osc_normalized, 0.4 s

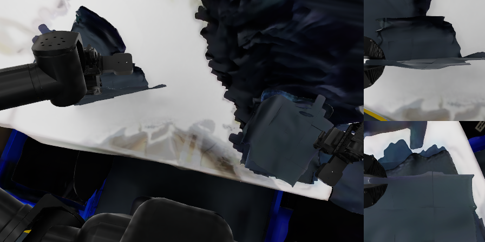R 390 -401 82, 10 -4 -99, 39 92 0, 9. L 402 325 170, 4 9 -100, -95 -32 -6, 9. Camera 161 6 992, 23 5 -97, 22 -98 0

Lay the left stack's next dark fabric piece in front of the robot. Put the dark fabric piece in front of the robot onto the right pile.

[0.004, -0.077, -0.074, 0.000, -0.005, -0.003, -0.03, -0.121, -0.631, -0.041, -0.094, -0.026, 0.490, 1.00]
